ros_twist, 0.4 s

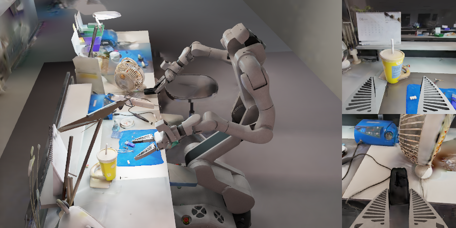R 407 -480 54, 67 4 -74, 5 -100 0, 52. L 561 255 136, 93 6 -37, 7 -100 -1, 119. Camera 516 1569 1246, -8 -82 -56, -99 10 0

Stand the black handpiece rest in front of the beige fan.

right_twist: {linear: {x: 0.034, y: -0.019, z: -0.040}, angular: {x: 0.01, y: 0.00, z: -0.06}}
right_gripper: {position: 0.046}
left_twist: {linear: {x: 0.059, y: 0.027, z: -0.009}, angular: {x: 0.00, y: -0.04, z: 0.13}}
left_gripper: {position: 0.120}
